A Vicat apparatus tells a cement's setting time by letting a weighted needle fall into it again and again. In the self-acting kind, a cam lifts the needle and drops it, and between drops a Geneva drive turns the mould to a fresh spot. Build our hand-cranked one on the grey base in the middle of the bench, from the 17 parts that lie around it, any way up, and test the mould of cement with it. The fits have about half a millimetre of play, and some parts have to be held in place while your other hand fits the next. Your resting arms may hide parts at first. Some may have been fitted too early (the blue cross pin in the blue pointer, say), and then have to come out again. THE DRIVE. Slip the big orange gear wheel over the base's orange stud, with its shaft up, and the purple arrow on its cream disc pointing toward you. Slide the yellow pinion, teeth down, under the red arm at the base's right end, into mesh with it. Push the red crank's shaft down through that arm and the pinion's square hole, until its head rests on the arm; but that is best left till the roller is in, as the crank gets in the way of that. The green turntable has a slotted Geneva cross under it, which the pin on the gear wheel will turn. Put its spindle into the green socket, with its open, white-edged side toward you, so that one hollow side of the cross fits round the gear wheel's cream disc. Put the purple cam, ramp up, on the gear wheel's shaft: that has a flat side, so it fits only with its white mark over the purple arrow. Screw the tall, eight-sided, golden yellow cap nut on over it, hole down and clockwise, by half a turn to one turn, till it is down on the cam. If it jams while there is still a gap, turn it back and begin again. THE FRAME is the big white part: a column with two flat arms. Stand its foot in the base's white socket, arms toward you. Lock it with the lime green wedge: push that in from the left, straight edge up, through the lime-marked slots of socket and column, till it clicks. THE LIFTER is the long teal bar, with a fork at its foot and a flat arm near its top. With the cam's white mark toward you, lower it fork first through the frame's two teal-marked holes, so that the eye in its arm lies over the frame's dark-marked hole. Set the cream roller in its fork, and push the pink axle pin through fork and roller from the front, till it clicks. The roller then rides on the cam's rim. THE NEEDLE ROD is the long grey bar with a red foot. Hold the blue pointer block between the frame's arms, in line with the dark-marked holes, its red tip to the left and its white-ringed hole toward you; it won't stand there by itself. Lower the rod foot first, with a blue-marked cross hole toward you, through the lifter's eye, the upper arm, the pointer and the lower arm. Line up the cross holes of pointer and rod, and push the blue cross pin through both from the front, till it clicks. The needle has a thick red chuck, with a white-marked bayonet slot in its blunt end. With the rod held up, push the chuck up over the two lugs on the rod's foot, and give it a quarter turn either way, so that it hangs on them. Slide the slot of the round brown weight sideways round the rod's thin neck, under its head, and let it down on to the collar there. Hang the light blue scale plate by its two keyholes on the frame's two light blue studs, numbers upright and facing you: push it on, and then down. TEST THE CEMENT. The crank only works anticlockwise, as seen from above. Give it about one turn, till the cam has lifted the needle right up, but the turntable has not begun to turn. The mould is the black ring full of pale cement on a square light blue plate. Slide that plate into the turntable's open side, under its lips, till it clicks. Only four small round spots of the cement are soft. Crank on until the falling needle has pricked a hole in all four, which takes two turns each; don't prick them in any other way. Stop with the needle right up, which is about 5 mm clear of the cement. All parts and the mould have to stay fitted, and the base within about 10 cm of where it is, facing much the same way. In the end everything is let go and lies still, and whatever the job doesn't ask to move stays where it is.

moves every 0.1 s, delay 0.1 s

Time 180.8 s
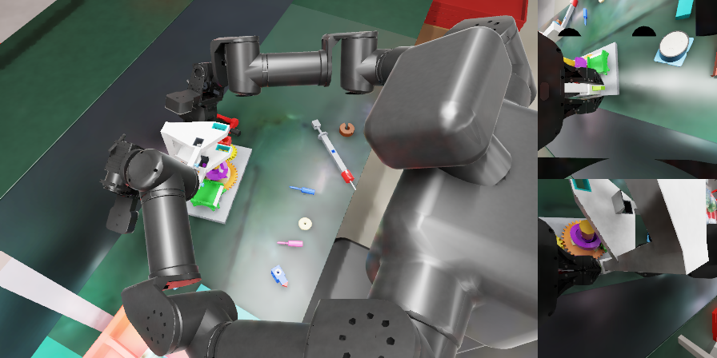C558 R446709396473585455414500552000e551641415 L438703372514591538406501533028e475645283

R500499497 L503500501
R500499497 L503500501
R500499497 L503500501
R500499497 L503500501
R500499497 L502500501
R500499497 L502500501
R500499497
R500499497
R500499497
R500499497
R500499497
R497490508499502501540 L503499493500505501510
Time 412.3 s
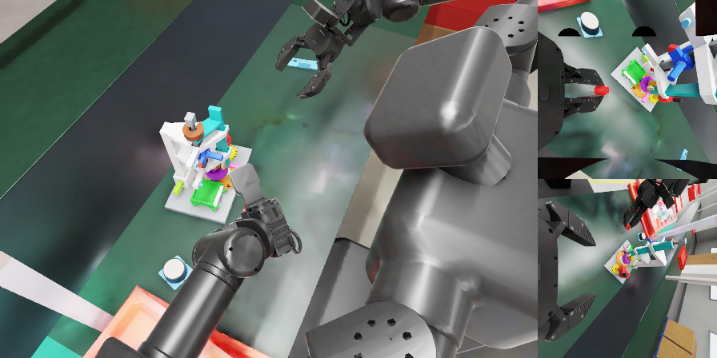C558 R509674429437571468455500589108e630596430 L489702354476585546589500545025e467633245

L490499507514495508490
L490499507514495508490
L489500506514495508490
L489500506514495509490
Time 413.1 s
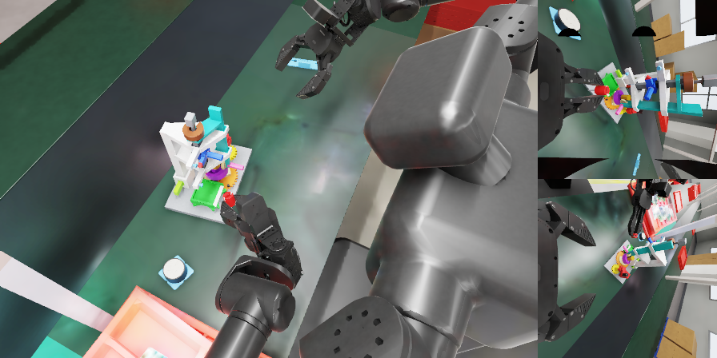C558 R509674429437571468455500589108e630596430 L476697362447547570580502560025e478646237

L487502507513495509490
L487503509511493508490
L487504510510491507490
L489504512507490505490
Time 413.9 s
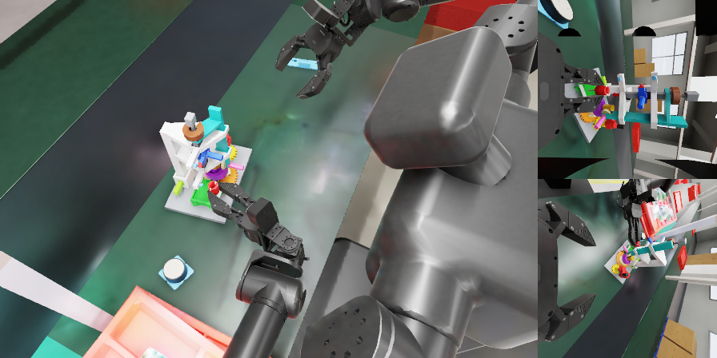C558 R509674429437571468455500589108e630596430 L467697369425521562563499577025e488661250

L497502507500494500490e514512510
L497503506500493499490
L497502506500493500490
L498502506500495500490
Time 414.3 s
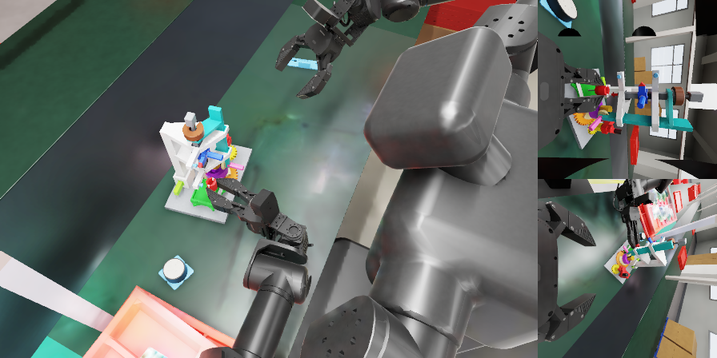C558 R509674429437571468455500589108e630596430 L466697371420521556557499582025e492665254

L499502503
Le507504500
Le506504498
hold
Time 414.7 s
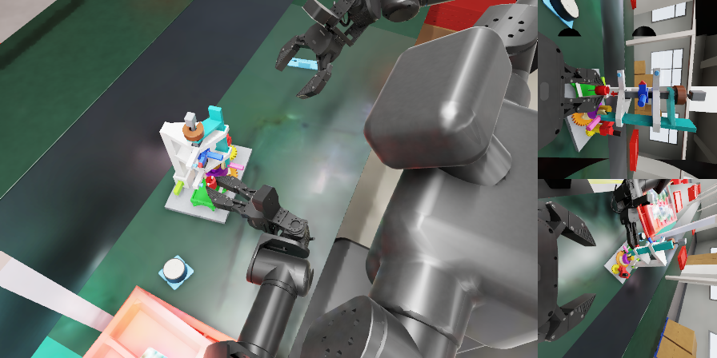C558 R509674429437571468455500589107e630596430 L465698372418521553554499584025e494667257

hold
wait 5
L498500503499497500490
L496501506499495499490
L495502508500495499490
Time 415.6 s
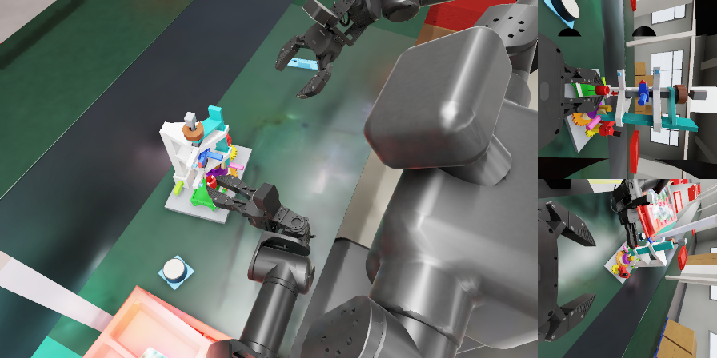C558 R509674429437571468455500589108e630596430 L466698373417522551552499585025e496668258

L494503506500495499490e514508510
L494502505499494499490e517509509
L494502505499494499490
L494500504500495500490
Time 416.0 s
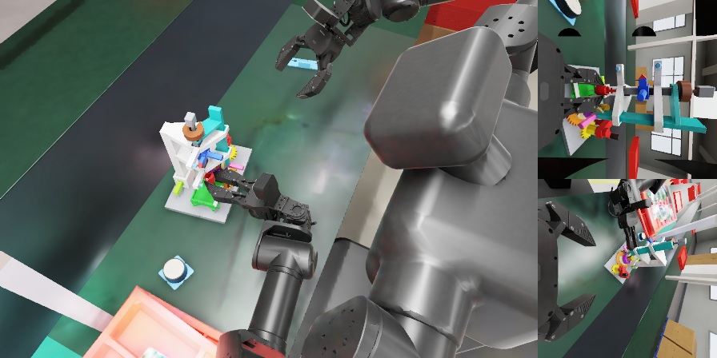C558 R509674429437571468455500589107e630596430 L464698377413523544545498589025e501670263

L495499502500496501490
L497497500e511505500
L498496500e511505496
L499497498
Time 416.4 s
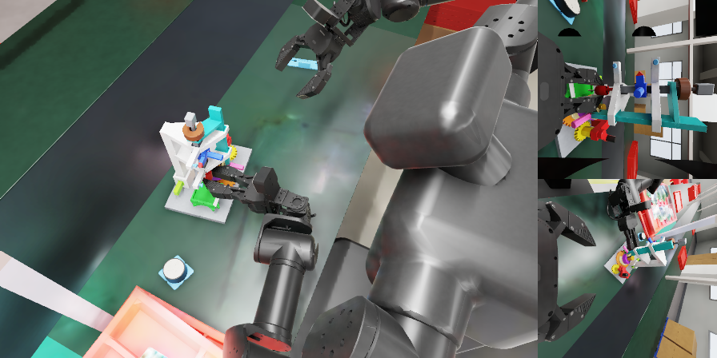C558 R509674429437571468455500589107e630596430 L462697378412522541542499591025e503672265

L500494499
L500493499
L499494499e506503496
L499493500e509504496
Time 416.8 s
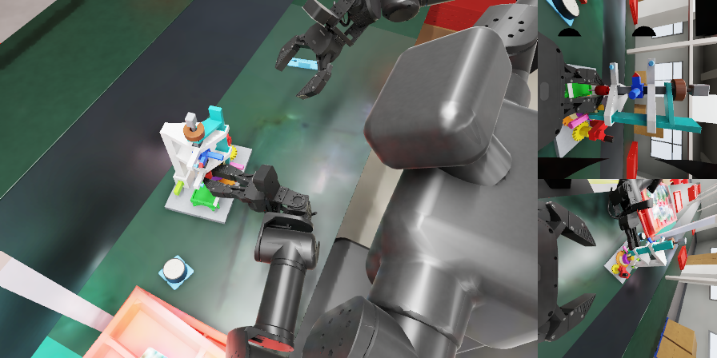C558 R509674429437571468455500589107e630596430 L462694378412522541542499591025e505672264

L500494499
L500496500
hold
hold
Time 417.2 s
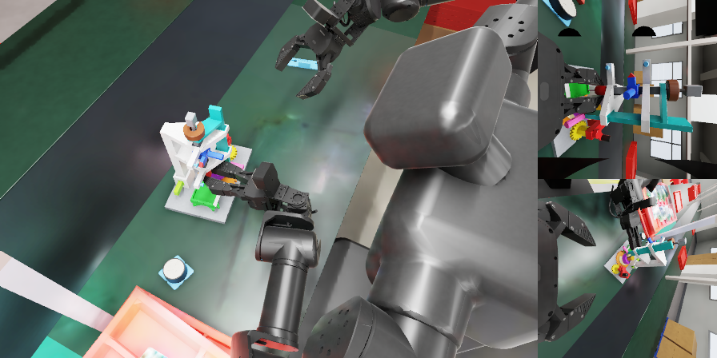C558 R509674429437571468455500589107e630596430 L463693378412523541542499591025e506673263

hold
L499501500499508500490
L500502501499516501490
L500501499499519501490
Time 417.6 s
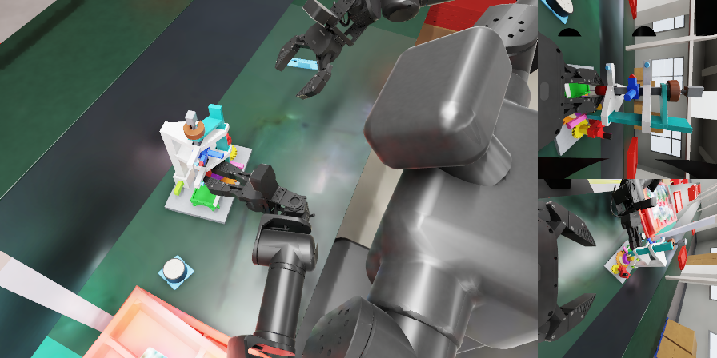C558 R509674429437571468455500589107e630596430 L462693378417522551552500585025e502671258

L500500499499519500490
L500500499500519501490
L500501499500519501490e486485472
L500501499499519500490
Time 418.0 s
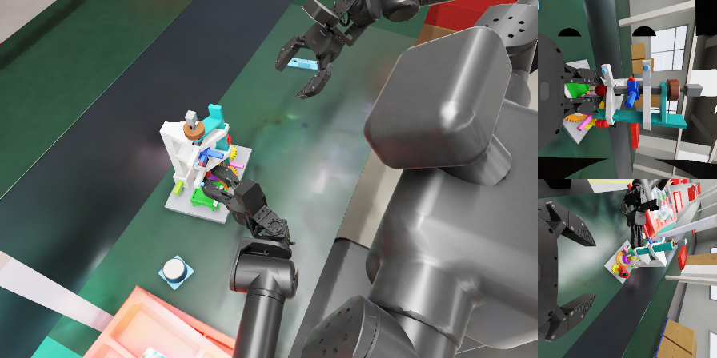C558 R509674429437571468455500589107e630596430 L462693378434521572574501567025e494665246

L500501499499519500490
L500501499500519500490
L500501499500519500490
L500501499500519501490
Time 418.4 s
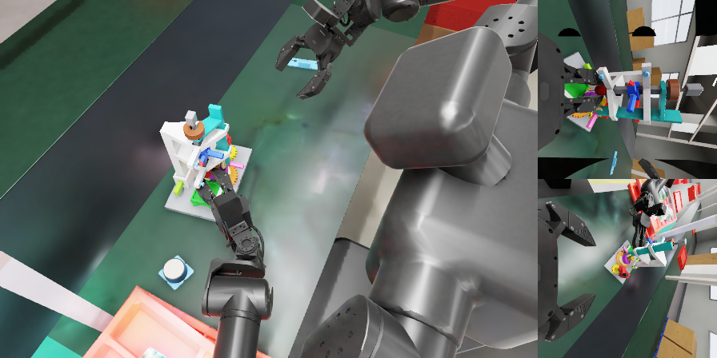C558 R509674429437571468455500589107e630596430 L463693378457522588590500544025e489658239

L499501500500519501490
L499501500499518500490
L499501499499518501490
L500501500500519501490e494496504
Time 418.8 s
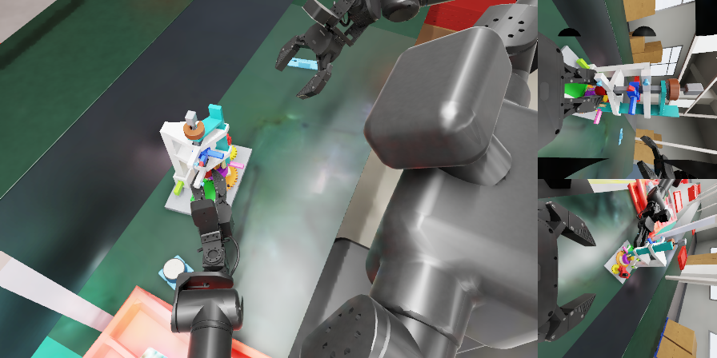C558 R509674429437571468455500589107e630596430 L463693378480522595598501521025e484653237

L499501500500519500490e495498508
L499501500500518500490
L499501500500519501490
L499501501500519501490
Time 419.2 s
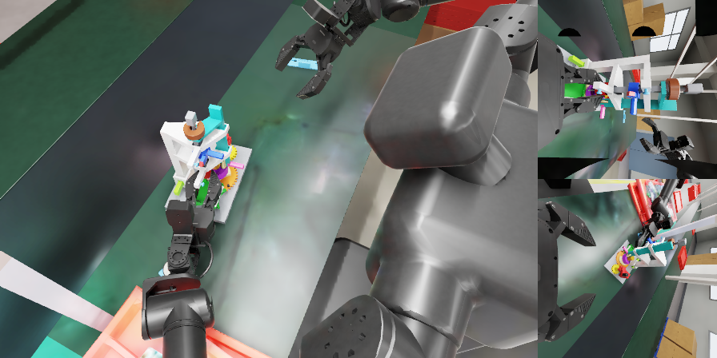C558 R509674429437571468455500589107e630596430 L463693378511522597599501489025e481652242

L499501501500519500490
L499501501500519500490
L499501501500518501490
L499501501500510501490
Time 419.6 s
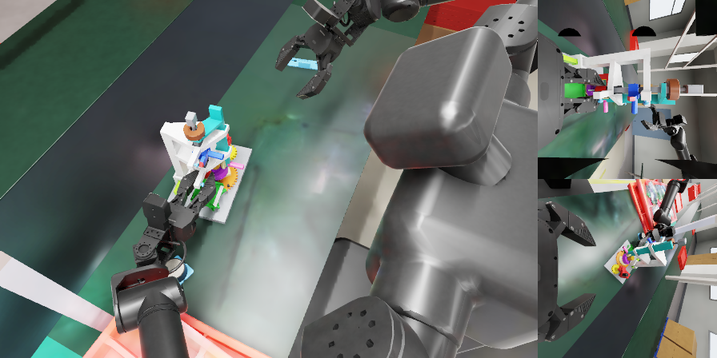C558 R509674429437571468455500589107e630596430 L463693378537521590592502461025e478651252

hold
hold
hold
hold
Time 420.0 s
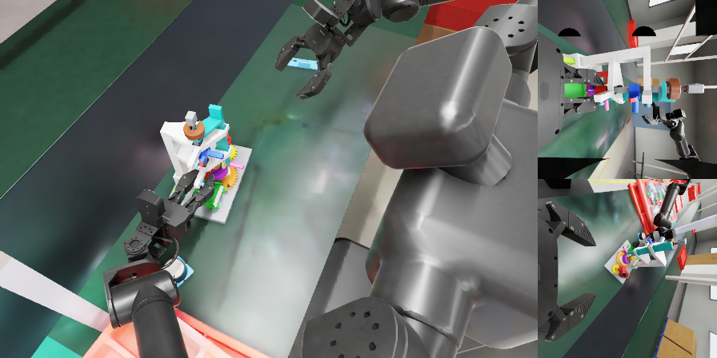C558 R509674429437571468455500589107e630596430 L463693378539522589591502459025e477651256

L500500500500500500515
L500500500500500500515
L500500500500500500513
L500499500500500500505
hold
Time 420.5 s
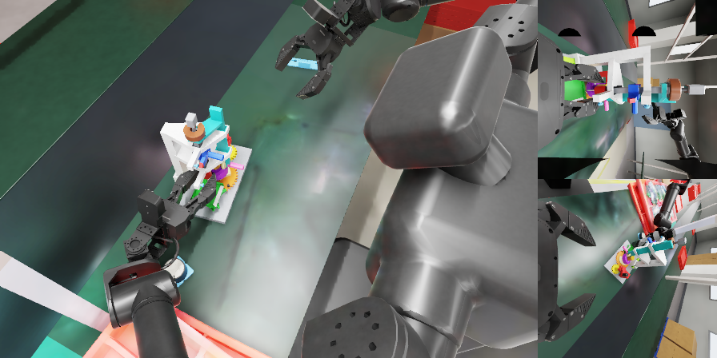C558 R509674429437571468455500589107e630596430 L463693378540522589591502459038e477651254

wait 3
L499501498500493499500
L499501496500487497500
L504501491500486497500
L505498490500485499500
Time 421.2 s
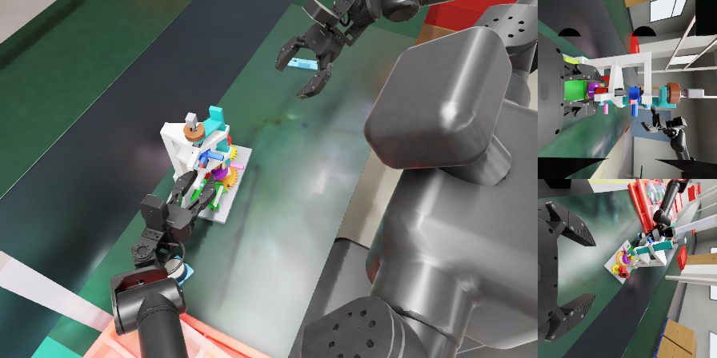C558 R509674429437571468455500589107e630596430 L462693377528521594596500472038e478651249

L505497488500485499500
L507497488500486499500
L508496485500485499500
L509496483500487500500
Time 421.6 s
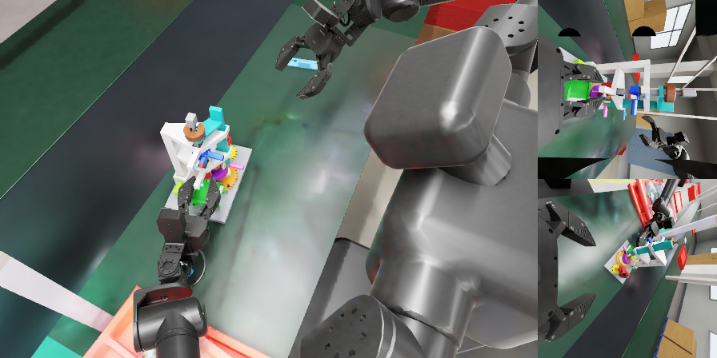C558 R509674429437571468455500589107e630596430 L462692372502521598600499499038e482650235

L509497488500492500500
L507498491500495499500
L505498491500495499500
L504499491500495500500e508501489
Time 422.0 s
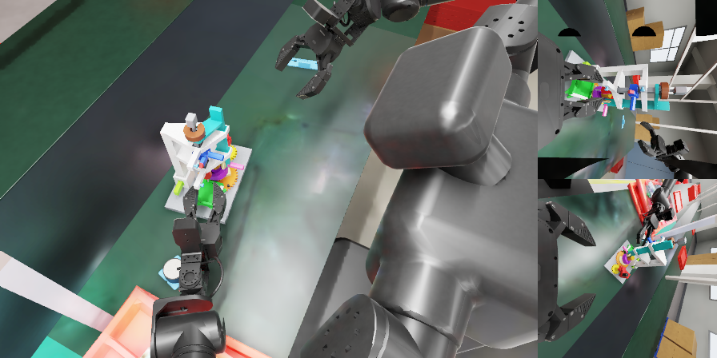C558 R509674429437571468455500589107e630596430 L464691367491521597600499509038e485648228

L505499493500496500500e508501491
L503499493500496500500
L503498493500497500500
L503498493501497500500
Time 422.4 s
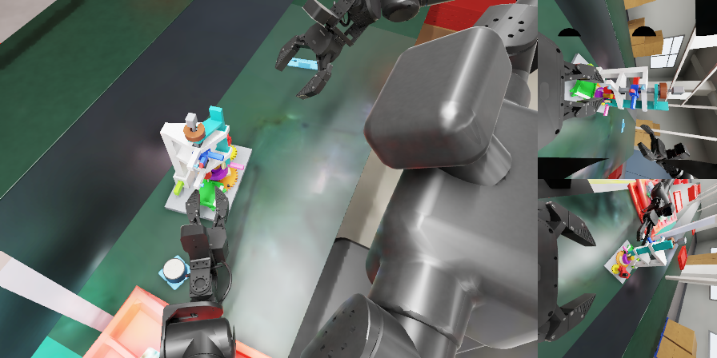C558 R509674429437571468455500589107e630596430 L465691364486522597599499515038e487648224

L502498496
L502500498
hold
hold
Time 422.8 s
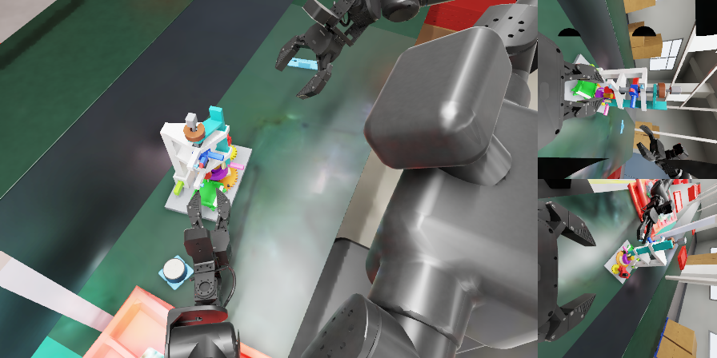C558 R509674429437571468455500589107e630596430 L466690363484521596599499516038e488647223

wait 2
L497503489497493498536
L495507478494486495536
L498509474493485494527
L499508475493486494511
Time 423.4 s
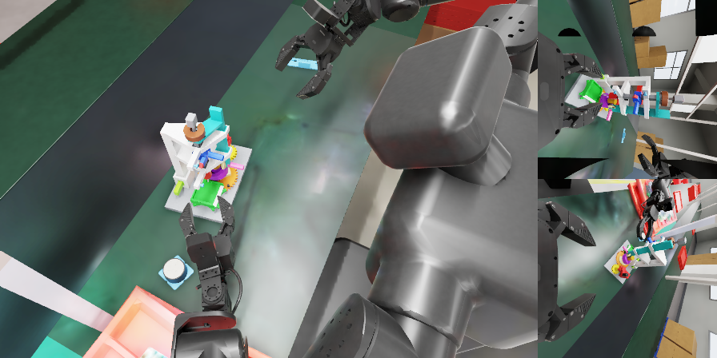C558 R509674429437571468455500589107e630596430 L463693356469529591594496533071e489644218

L499508475493486494500
L498507475493485495500
L498508475493485495500
L499508475493486494500
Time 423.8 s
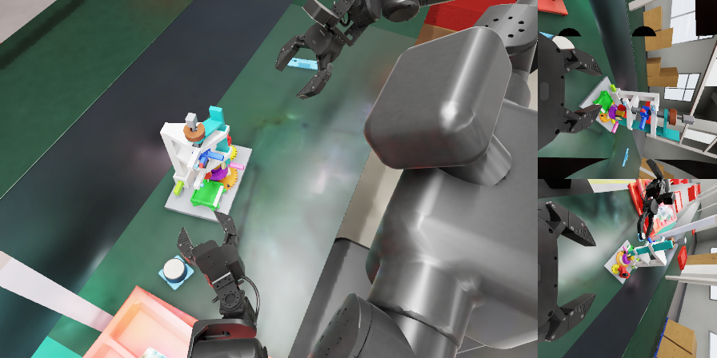C558 R509674429437571468455500589107e630596430 L461696345452541578584494554074e491640213

L498508474493486494500
L497507475493485495500
L497508475493485495500
L498507476494485495500
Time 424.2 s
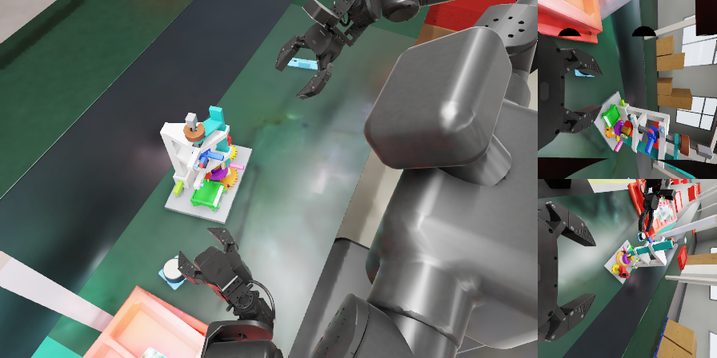C558 R509674429437571468455500589107e630596430 L459700334441551563571494571074e492639211

L497508475494485495500e507504498
L498508477494486494500
L499504486496492496500
L498503490497494498500
